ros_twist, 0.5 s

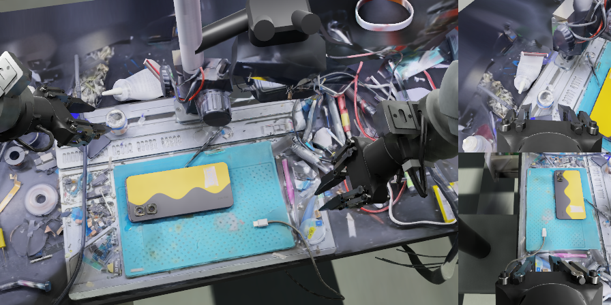R 386 -181 102, -1 46 -89, 100 3 0, 25. L 580 126 72, 28 -49 -82, -87 -50 0, 46. Camera 111 -2 955, 40 -6 -92, -16 -99 0

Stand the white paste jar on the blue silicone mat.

right_twist: {linear: {x: 0.000, y: 0.000, z: 0.000}, angular: {x: 0.00, y: 0.00, z: 0.00}}
right_gripper: {position: 0.025}
left_twist: {linear: {x: 0.013, y: -0.034, z: -0.068}, angular: {x: 0.00, y: 0.00, z: 0.00}}
left_gripper: {position: 0.046}
